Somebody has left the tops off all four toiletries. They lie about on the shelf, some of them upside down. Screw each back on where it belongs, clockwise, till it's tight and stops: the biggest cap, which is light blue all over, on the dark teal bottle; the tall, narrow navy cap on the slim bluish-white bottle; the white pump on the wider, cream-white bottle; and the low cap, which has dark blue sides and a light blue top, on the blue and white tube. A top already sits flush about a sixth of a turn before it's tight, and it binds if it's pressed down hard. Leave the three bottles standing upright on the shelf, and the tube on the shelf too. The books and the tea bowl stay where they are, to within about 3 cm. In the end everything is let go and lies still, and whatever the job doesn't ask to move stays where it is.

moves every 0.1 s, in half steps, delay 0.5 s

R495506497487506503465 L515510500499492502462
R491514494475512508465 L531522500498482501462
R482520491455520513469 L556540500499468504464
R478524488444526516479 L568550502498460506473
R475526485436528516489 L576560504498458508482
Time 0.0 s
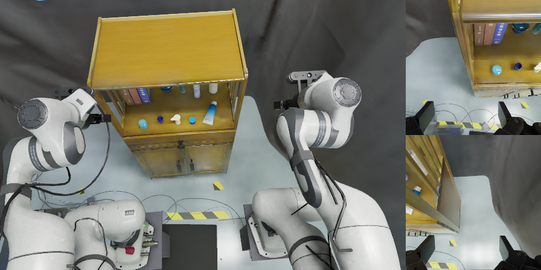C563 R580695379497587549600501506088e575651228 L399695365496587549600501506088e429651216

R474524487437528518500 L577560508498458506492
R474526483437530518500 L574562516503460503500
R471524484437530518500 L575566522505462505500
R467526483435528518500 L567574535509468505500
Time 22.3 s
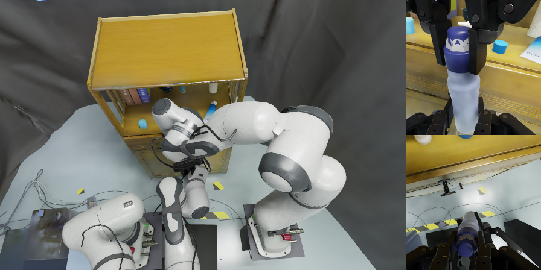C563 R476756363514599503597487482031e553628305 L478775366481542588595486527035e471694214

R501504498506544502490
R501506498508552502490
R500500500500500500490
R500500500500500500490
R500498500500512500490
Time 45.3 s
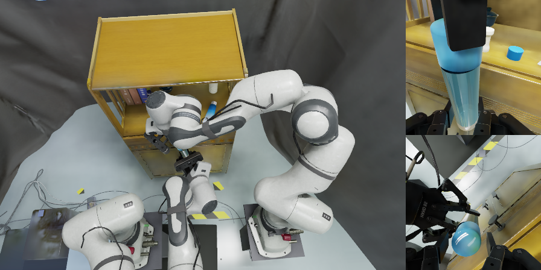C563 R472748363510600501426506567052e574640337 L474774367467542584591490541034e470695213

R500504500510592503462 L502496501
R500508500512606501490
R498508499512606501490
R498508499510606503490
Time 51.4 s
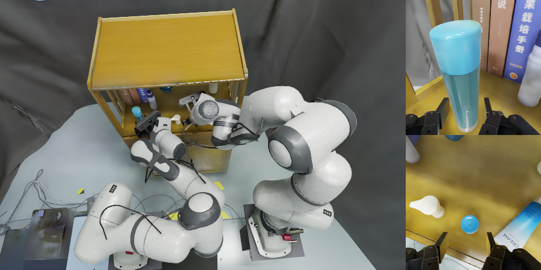C563 R487756401481588544591499541056e564629316 L418763406438540568574500568051e500693271

R499502504500500500460
R499500502500500500460
R498500499500500500460
R498500501500500500460
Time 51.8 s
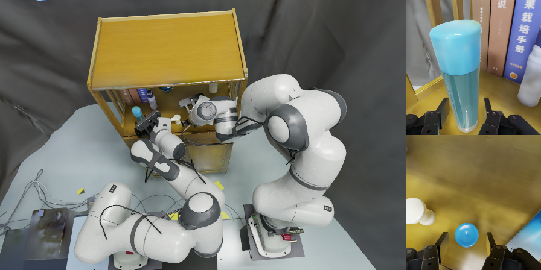C563 R485767406481588543591499542056e566635330 L418763406438540568574500567051e500693271

R499502502500500500466
R499502502500500500467
R500502500500500500467
hold
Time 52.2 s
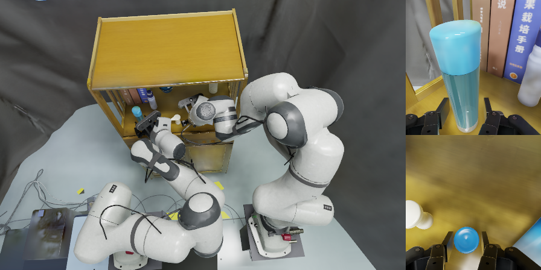C563 R484768407481588543591499541038e566637333 L418763406438540568574500567051e500693271

hold
hold
R510490494503500490490 L502498499500500500508
R519480491505500483490 L503498497500500500508
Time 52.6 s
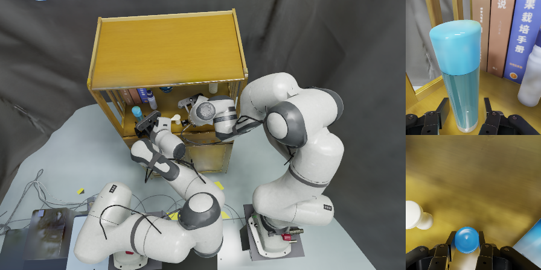C563 R484768407481588543591499542034e566637333 L418763406438540568574500567051e500693271

R545454473511500468490 L519488482500502500507
R560434460513498460490 L533476468
R571430453508496463490 L568460448497510497500
R564434453503494472490 L592452442493520494500
R563446459499492481490 L604456459488536491500
R558448460497492487490 L601464486487544488500
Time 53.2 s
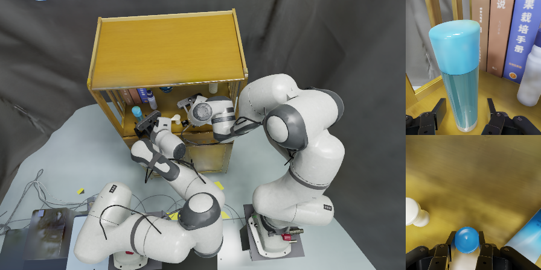C563 R488765406491588547590487542034e564633324 L419763405438539568574500567059e499691267

R558444453494492490490 L597476516485550488500
R567438452492490490490 L589484530482550489500
R571436444489486493490 L601494541479550494500
R571434444488484499490 L611500548477550500500
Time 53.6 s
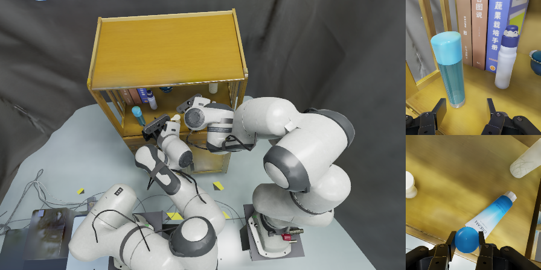C563 R501751397509586551582465545034e559626297 L437755396451544575584500555059e493680255

R573430445484480504490 L619506559478546511500
R571428442481478507490 L614512561479540517500
R568426439478476513490 L619516552476534514500
R568424439477472517490 L628512540471534507500
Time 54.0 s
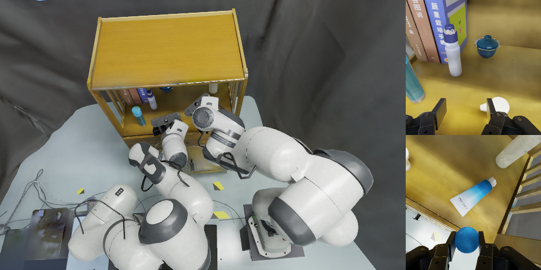C563 R513739388512587548576461553034e563627272 L458751401483555582598498521059e483656264

R565424441474470520490 L613504518472528497500
R563424442473468524490 L596500505473520491500
R547438457476474520490e566534486 L571504490479514492500
R533452468483480518490e548520498 L552502491485510494500
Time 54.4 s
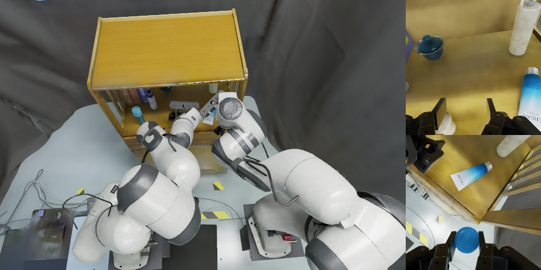C563 R526727378504592539569469566034e578632254 L480752411500565576599508493059e474645279

R510480484492490508490 L518504496495504497500
R503494495 L505504495
L502502494
hold
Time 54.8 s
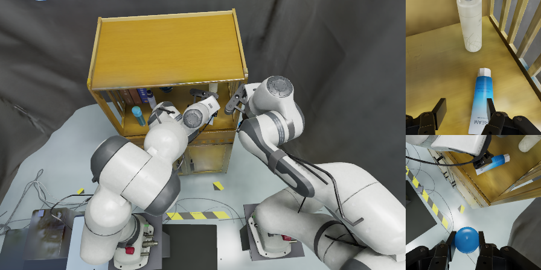C563 R539712367484597521556491582034e596642244 L502752415514577562597503475059e461637293

hold
hold
hold
hold
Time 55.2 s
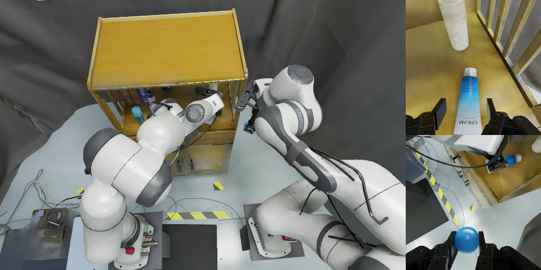C563 R542708364478597513551500586034e601644244 L507753414518579558596499472059e457636297

hold
hold
hold
hold
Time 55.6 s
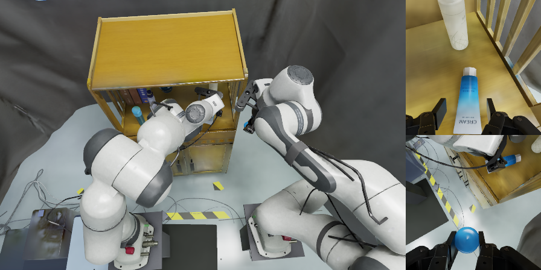C563 R542708364478597514551499586034e601644244 L507753414518579558596499472059e457636297

L502510509
L504522518
L511546538
L517564552
L518564550
L516552541
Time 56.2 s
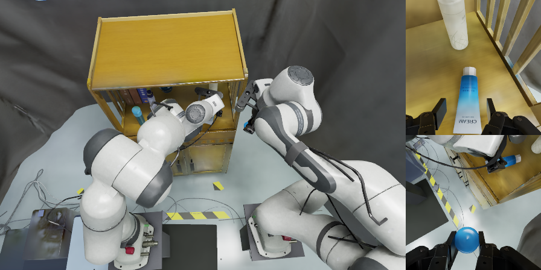C563 R542708364478597514551499586034e601644243 L507753414517580558596499472059e458637298

L512528524
L509516515
L504506507500500500460
L503502503500500500460
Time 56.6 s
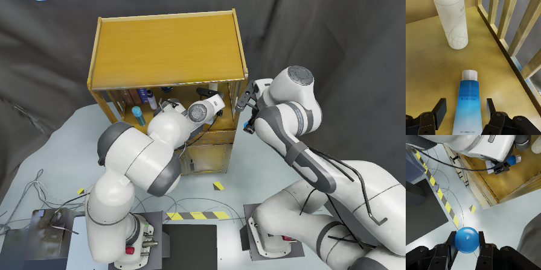C563 R542708364478597514551499586034e601644243 L508764422517580558596500472059e462642306

L501502502500500500460
L501504502500500500460
L501504502500500500461
L499504502500500500468
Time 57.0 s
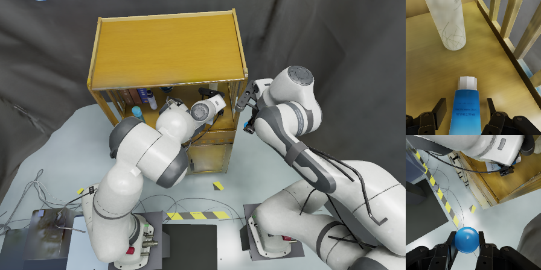C563 R542708364478597514551499586034e601644243 L510768425517580558596500472057e465647311

L500504500500500500468
L500504500500500500468
hold
hold
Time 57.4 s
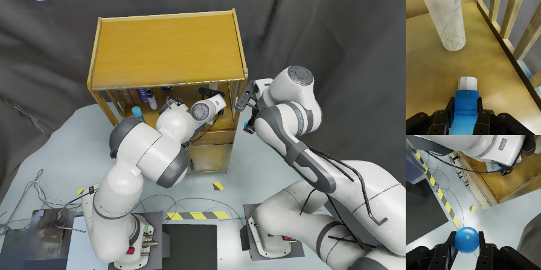C563 R542708364478597514551499586034e601644243 L510768425517580558596500472032e465647311

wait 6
L495496486497500505490
L493486471494500509490
L488470445490498514490
L483454433491498516490
L477454438495494517490
L479462447498490514490
L478468457505488512490
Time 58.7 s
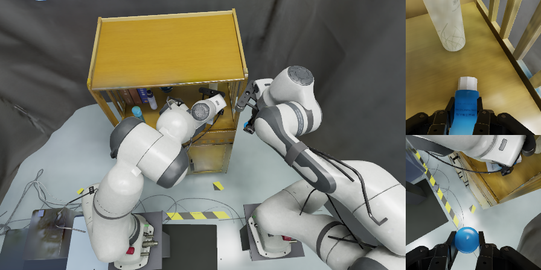C563 R542708364478597514551499586034e601644243 L509768423515581556596502472032e464645308

L478468459508488510490
L474468464512484509490
L471470468516480509490
L469466463523476508490
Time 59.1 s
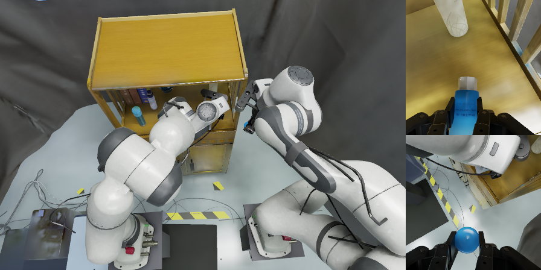C563 R542708364478597514551499586034e601644243 L506760412504585553596512475032e463639295

L462464455527472509490
R498498499500498500490 L455460443532468511490
R496498499 L452458433536468512490
R471490499496486501490 L445456419540466513490
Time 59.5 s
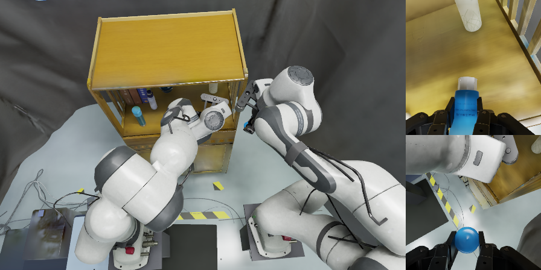C563 R542708364478597514551499586034e601644243 L502754404492580559597519487032e466639279

R449484499491474502490 L441454410541466511490
R407478498484460500490 L443456404545466510490
R389476497482452499490 L446462399549466511490
R371488488485450496490 L452472402555468511490
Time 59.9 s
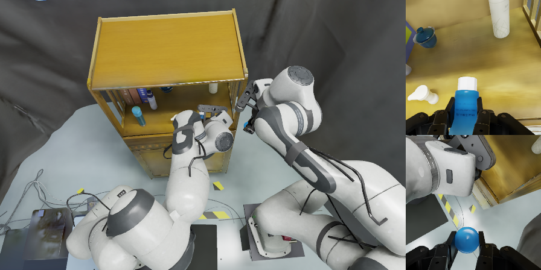C563 R542708364478596514551499586034e601643245 L495748395475567570596526509032e472647257

R372500484489454493490 L461478407559470512490
R372524474494462490490 L469484415563472513490
R371538472499470489490 L475488417563472513490e481626462
R374548468497472497490 L485494432555478511490
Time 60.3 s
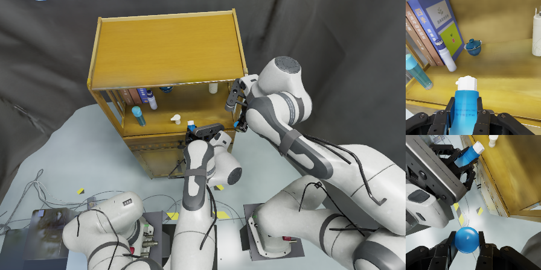C563 R525704362476597500525507596034e599636258 L482738374450537578586525544032e470671224

R375552465492470506490 L486494444545482508490
R394544472488474513490 L493494465528488503490e511514507
R411538476488478515490 L495496478518492503490e518482511
R448522484491486512490 L502496494506498500490
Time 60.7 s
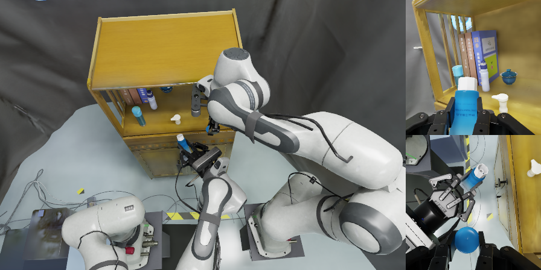C563 R502707358482598489500511599034e591628275 L475734358434502575575509565032e464693209

R473510493494494507490 L501496498
R494502500 L502496499e501480502
R496500499 L499494496e502482501
L498496499
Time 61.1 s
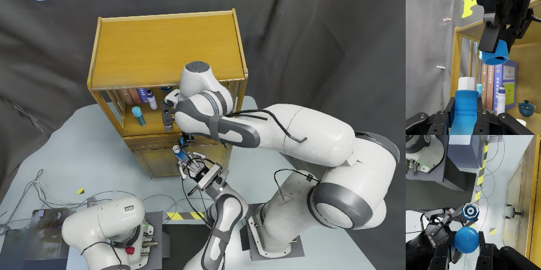C563 R478717351480596480479515597034e579624287 L472733348427478565567494574032e463708207

L500496500
L502496501
hold
hold
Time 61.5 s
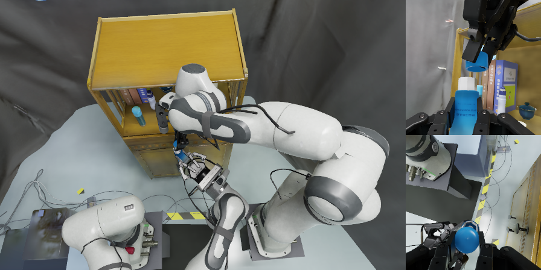C563 R473719350477594476474518595034e575624290 L472733347427477564567493574032e465704209

hold
hold
R496500499
R492502498
